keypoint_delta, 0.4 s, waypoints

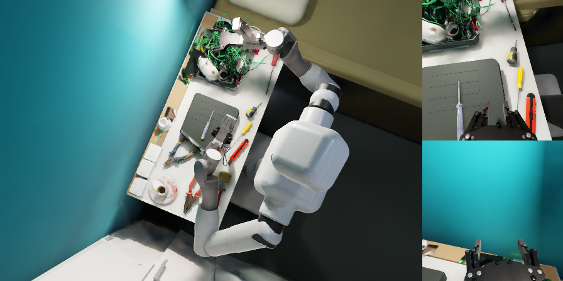R -3 1145 548, -95 28 17, 17 -3 98, 70. L 62 1286 198, 30 78 55, 88 0 -48, 27. Camera 1397, 0 99 12, 100 0 0

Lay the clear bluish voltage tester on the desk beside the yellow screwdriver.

L411495469481500519466500505
